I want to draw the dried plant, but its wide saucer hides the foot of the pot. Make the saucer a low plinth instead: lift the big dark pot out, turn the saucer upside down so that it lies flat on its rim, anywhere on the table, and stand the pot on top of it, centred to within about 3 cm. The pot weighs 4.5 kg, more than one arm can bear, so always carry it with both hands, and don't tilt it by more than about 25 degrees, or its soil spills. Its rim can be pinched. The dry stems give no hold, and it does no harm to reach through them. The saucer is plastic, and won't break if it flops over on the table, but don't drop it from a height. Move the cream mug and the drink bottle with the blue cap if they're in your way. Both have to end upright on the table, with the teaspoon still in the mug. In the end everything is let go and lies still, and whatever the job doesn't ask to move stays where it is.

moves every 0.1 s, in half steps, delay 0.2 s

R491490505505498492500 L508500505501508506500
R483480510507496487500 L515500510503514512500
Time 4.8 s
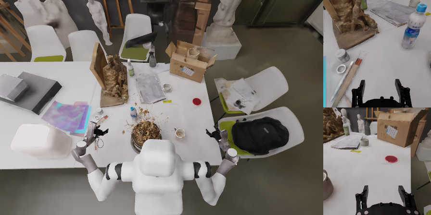C560 R605797377464527589592497538070e581780252 L383795375528557577592506462070e406781258

R460458520515492471500 L534502522507530527500e453468487
R443440528522488458500 L547502531510544539500e433454489
R422420538530482447500 L561508534509556551500
R411410545534480439500 L570504543512564558500
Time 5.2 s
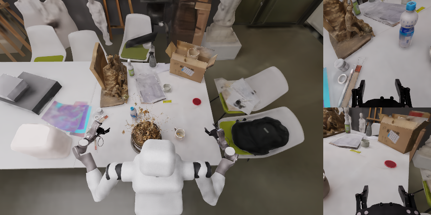C560 R596787382465525590586470542070e581780253 L391794380533559573576529442070e397776259

R401404548537478433500 L575494550516568560500e415438542
R397406546537480431500 L573488550518568560500e412428553
R393410545537480429500 L572484546520568562500
R389412545535480429500 L572476547520566560500
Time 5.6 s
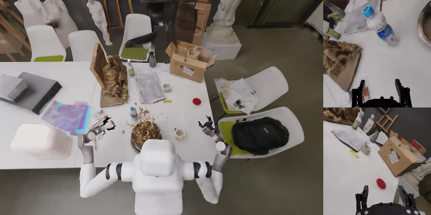C560 R578770391464520591552423538070e585780257 L406793390538567564521560423070e383764268

R385416543536478427500 L572464547522566561500
R381418540538478423500 L567456549524566563500
R377426540538478421500 L565448549524566561500
R376430538538478421500 L565440549524566559500
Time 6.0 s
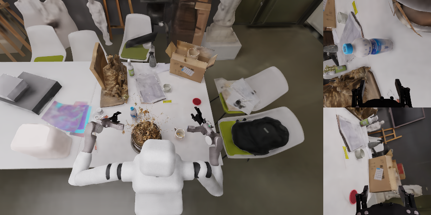C560 R559756400463518591505402521070e593778268 L418787398536574557464568436070e374754282

R374438533538476419500 L565426549526562557500
R372444531537476417500 L570418547527560555500e523484607
R373452527537474417500 L566412543525556553500e524468603
R375456523537474417500 L558412538523554553500
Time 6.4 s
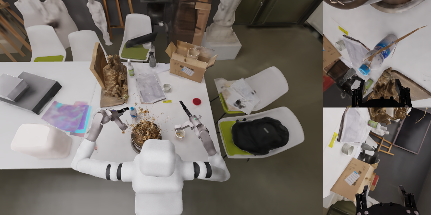C560 R534746407460518590447416493070e603772291 L431775407529579554416548475070e376750303

R379468520535472417500 L555406534521550550500
R378470514532470419500 L553404530521544546500
R383482508530468421500 L548404521518540542500e514402564
R383490500530464421500 L543408512514536542500e509380549
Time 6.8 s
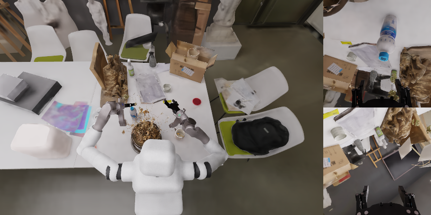C560 R510742411455525586413467464070e600763318 L442758413519580557402514513070e381740321

R392504491526460420500 L530410505512526541500
R397512481522458422500 L528412497508520537500
R412522471518454425500 L519424488503512530500
R421530462513452427500e477356566 L514434479499504526500
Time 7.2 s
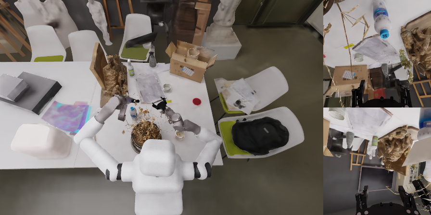C560 R485745408449541575430531435070e590745339 L450740412509581558408485535070e385715329

R446536454509452431500e483334551 L505452468496494518500
R463536448507452432500 L502468460493488513500
R485542434498454438500 L495496447485478505500
R496546423492454441500e460332496 L490516437482470498500
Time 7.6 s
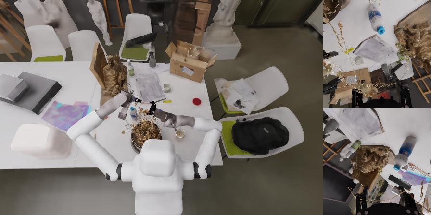C560 R474756395450565557481555419070e584718347 L453733404499585552408479532070e388694326

R516546417485456446500e460342480 L483544426481464492500
R535544413481460448500 L484564420477460488500
R547540410477468453500 L480588416476456481500e476494461
R554538407474474459500 L480600416476452477500
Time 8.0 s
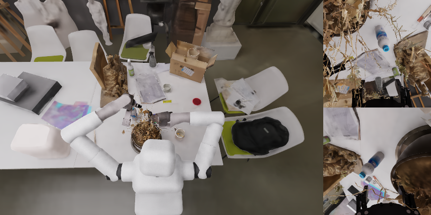C560 R477766378462586533523544413070e578695347 L452742391495592539401489512070e388685319

R559532412473480465500 L483610414476454475500
R563530412473484469500e478454478 L486614416479456474500
R556524427477488473500e484464482 L487606426480464478500
R550520441480492478500 L488592438484470482500e469534469
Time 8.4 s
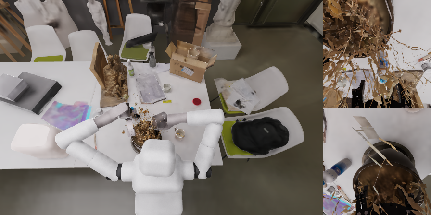C560 R488773358483598509545515412070e573683343 L449763374502597523403507477070e381689313

R534514459487494487500 L494562457489478487500e482516476
R523508474493496491500 L493538471493486493500
R509504487496498496500 L497516488496494496500
R502502496 L500506496
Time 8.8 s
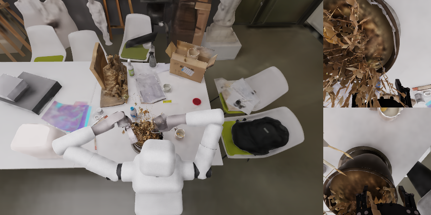C560 R496776349494600498550501413070e571680341 L447776365508598516409514460070e376696308

hold
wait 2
R500504498 L500506498
R500508498 L500510498
R500510498 L500512498
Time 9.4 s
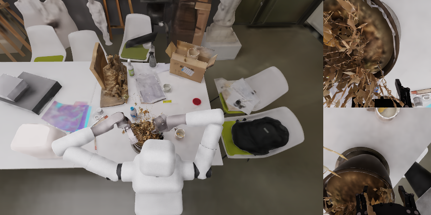C560 R496777348495600497550500413070e571680341 L447777365509598516410514460070e375696308

R502508498 L500508500
R502508500 L500506500
R500510500 L500508500
R500510500 L500510500
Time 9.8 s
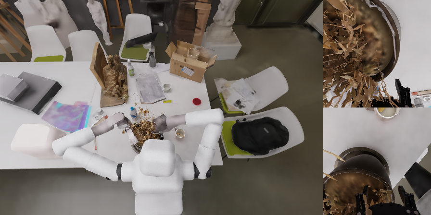C560 R496778348495600497550500413070e571680342 L447778365509598515410514460070e375697308

R500510500 L500512498
R500510500 L500512498
R502512500500500498500 L500510498
R502512500e490498501 L500510498
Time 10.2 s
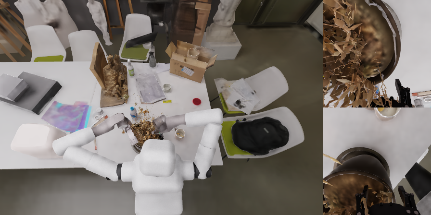C560 R496780348495600497550500413070e570681342 L447780365509598515410515460070e375697308

R500510500 L500510498
R500508502 L500512498
R500510500 L500512498
R500510500 L500512498
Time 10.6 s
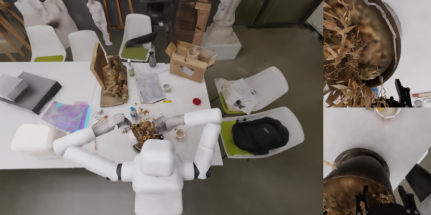C560 R497782348496600497550500413070e569681343 L447782365509598516410515460070e375698309

R500510498 L500510498
R500510500 L500510498
R500510500 L500510500
R500510500 L500510498
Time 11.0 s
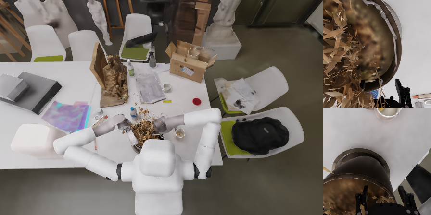C560 R496783348496600497550500413070e569682343 L447784365509598515410515460070e375698309

R500512500 L500512498
R500512500 L500512500
R502512500 L500512498
R502510500 L500510500
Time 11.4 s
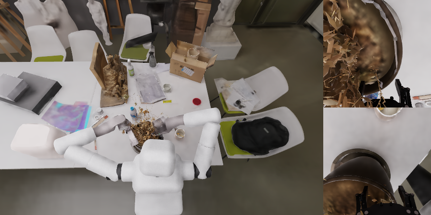C560 R496786348495600497550500413070e569683344 L447787365509598515410514460070e375699310

R500510500 L500510500
R500512500 L500510500e498516504
R500512500 L500512500e496516504
R500512500 L502510500
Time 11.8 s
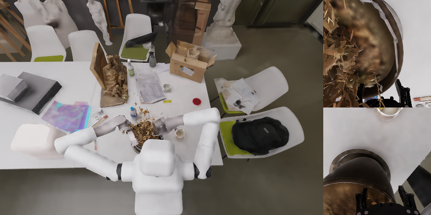C560 R496787348495600497550500413070e569684345 L447788365509598515409514460070e375699310

R500500500 L500500500
R500500500 L500500500
hold
hold
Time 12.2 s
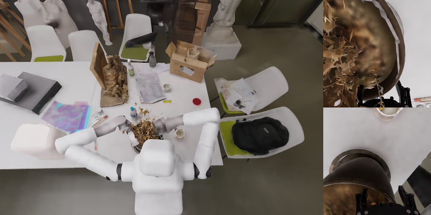C560 R496787348496600497550500413070e568684345 L447789365509598515410515460070e375701311

hold
hold
R500498502500500500482 L498498500502500500482
R500498502500500500482 L498494498502500500482
R500498502500500500489 L496492496500500500488
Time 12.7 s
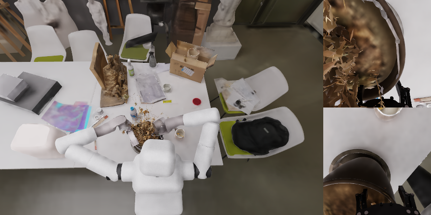C560 R496787348496600497550500413064e568684345 L447788365509598516409515460065e375701311

R500498500 L496492496
R500498500500500502460 L500494500500500500460
R500498500500500502460 L500496500500502500460
R502498500500500500460 L500498502502502500460
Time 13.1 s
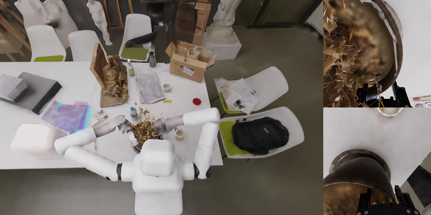C560 R496787348495600497550500413041e568684345 L447788365509598516410514460040e374701310

R497498508502500500473 L500498502502498500475
R497498508502502502473 L500498502500498500475
R497498508502502502473 L500498502500498500475
R497498506502512500490 L500498502500490498490
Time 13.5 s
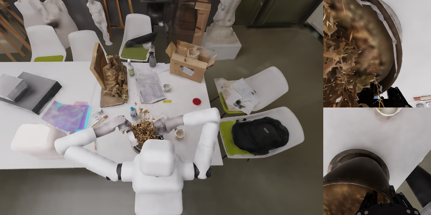C560 R497787347496600496550499414028e569685345 L447788365509598516409514461026e375701310

R497498506502520500490 L500498502498480498490
R497498506500514502471 L500498504498484498490
R496498502498504502469e500494498 L499498506500492498490
R496498502500502502469e496492496 L499498508502494498490
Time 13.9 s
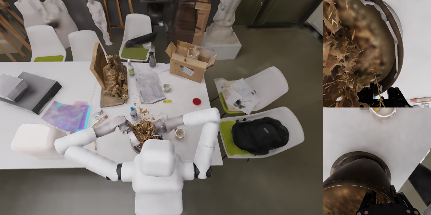C560 R497787348496600497543499410032e569685345 L447787364508599515412514455027e375700310

R496498504500502502469 L499498508
R496498502 L499498506
R496498502 L499498508
R496498502 L499498508
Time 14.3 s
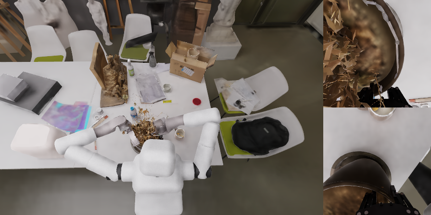C560 R497787348496600497543499410032e569685345 L447787364508599515412514454027e375700310

R496498502 L499498506
R496498502500506500490 L499498506
R496498502500510500490 L499498506
R496496502500512502490 L499496508
R496494502498514502490 L499494506
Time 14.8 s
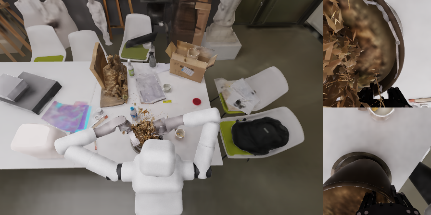C560 R497787348496600498539499408034e569684345 L447787364508599515413514454028e375701310

R498492502498510502490e493478489 L499492506
R498492502e489468485 L499490506
R498490504 L501488506
R498488504 L501488508
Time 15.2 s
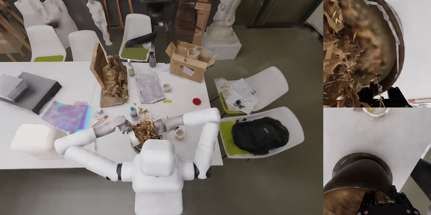C560 R497787348495600497535499406036e568683344 L447787364508599515413514453028e374701310

R498484504 L499484508
R496482504e493476485 L499482510
R496480504e492472483 L499478510
R498478504 L501478510
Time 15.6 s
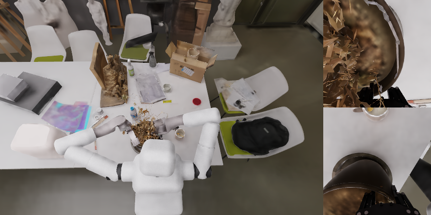C560 R497786348495600497535499406036e567681343 L447787363508599514413514452028e374700310

R498474504 L501474510
R496474504 L499474510
R496472504 L499472510
R496472504e498476482 L499472510504500500490
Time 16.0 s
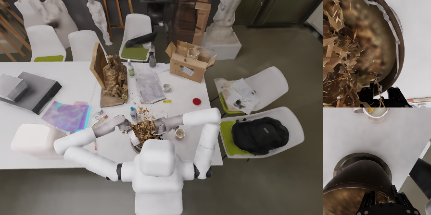C560 R497783348496600497535498406036e566677340 L447784363508599514414514452028e374700309

R496470504e498474480 L499470510
R496470504500504502490 L499472512e503482492
R496472504 L499472512e505480492
R496472504 L499472512
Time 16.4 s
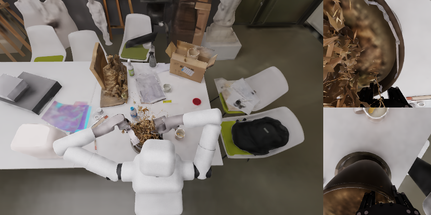C560 R497780348496600497535499406036e566674338 L447780363508599514414514452028e374699308

R496470504500506502490 L499472510504498500490
R496470504e500480482 L499470510
R496470504e498478480 L499470512
R495470506 L501470514
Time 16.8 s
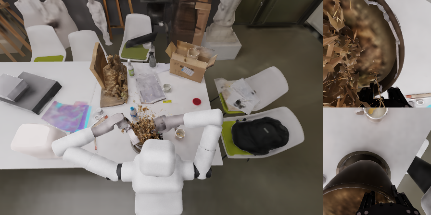C560 R497777348496600497535498406037e567672336 L447777363508599514414514451028e375696307

R495474506 L499474514
R496478504 L499478514
R494480503 L499480512e505480492
R494480503 L499480512e507480493
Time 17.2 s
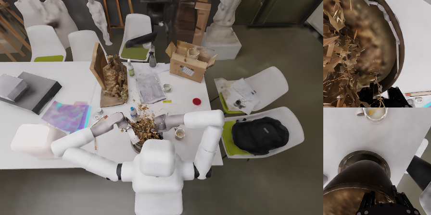C560 R497774348496600497534499406037e567670334 L447774363508599514414514451028e375695306

R496482504 L499484512
R496486504 L499488512
R496488502 L499490512
R496488502 L499490512
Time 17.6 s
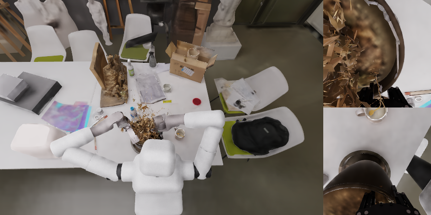C560 R497773348496600497534499406037e567669333 L447773363508599514414514451028e376693306

R496488502 L499490510
R496488502 L499490510
R496488502 L499490512
R496488502 L499490512
R498488504 L501490514
R495488508 L507490515
R497488514500506502490 L514492522
R498490518 L521492526
R502488524 L525492533502502498490
